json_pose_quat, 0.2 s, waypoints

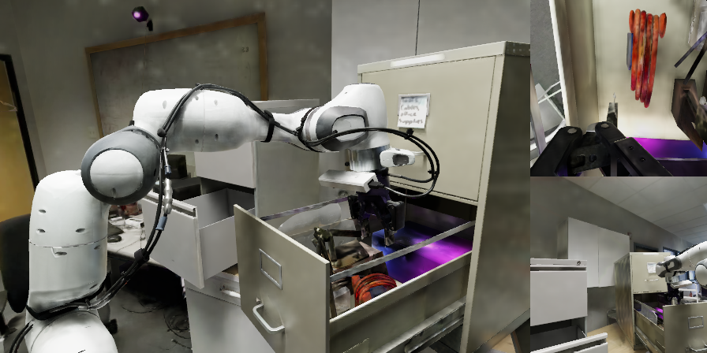R 492 -403 359, 3 -13 -99, 48 87 -10, 62. Camera -190 -546 674, 81 53 -23, 54 -84 -4
{"arm": {"position": [0.492, -0.403, 0.359], "rotation": [0.030, 0.248, 0.966, -0.062], "gripper": 0.062}}

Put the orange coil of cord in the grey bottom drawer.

{"arm": {"position": [0.490, -0.403, 0.354], "rotation": [0.025, 0.250, 0.966, -0.060]}}
